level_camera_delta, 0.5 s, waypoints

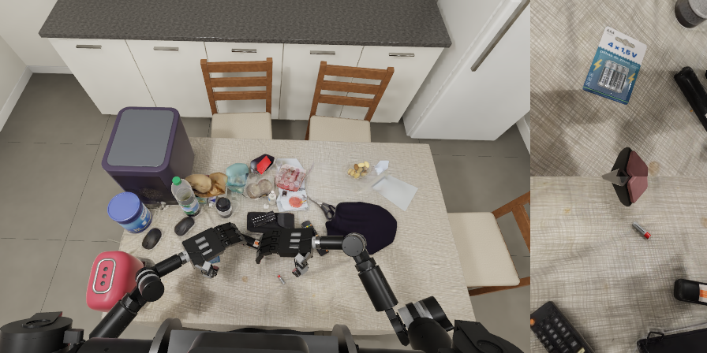R 100 1265 259, -53 39 -75, -40 67 63, 113, tips -36 85 166, 54 205 223, 49 232 198, 53 252 166. L -190 1277 284, 75 50 -42, -17 -47 -86, 115, tips -32 -93 163, 49 -213 208, 42 -241 185, 42 -259 153. Camera 1371, 0 88 47, 100 0 0

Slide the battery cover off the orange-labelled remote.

R500500500500500500499t501501499i500500500m501500500r500500500 L512506496500496498501t500500500i500500500m500500500r499500500
